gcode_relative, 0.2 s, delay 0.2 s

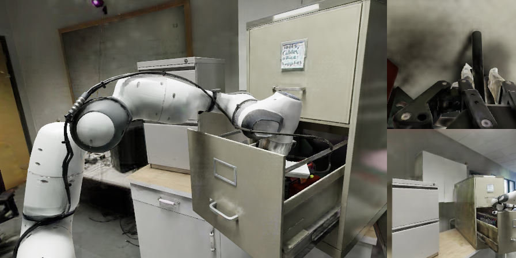R 505 -355 195, 6 25 -97, -51 84 19, 30. Camera -171 -562 602, 80 54 -24, 55 -83 -6

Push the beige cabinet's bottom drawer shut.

G91 G1 X-0.4 Y0.2 Z-0.1 A0.0 B0.0 C0.0 S35.7
